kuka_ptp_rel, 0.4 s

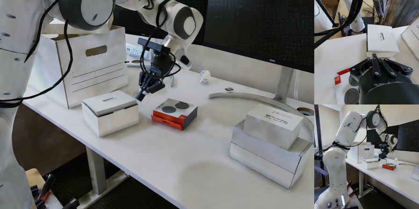R joints -17 26 26 -93 1 75 19, 464 81 86, -68 8 -73, 12 99 0, 0. Camera -13 -528 472, 59 65 -48, 74 -67 0

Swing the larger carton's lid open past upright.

PTP_REL {A1 -0.06, A2 -1.76, A3 -0.11, A4 -2.34, A5 0.49, A6 0.88, A7 -0.35}
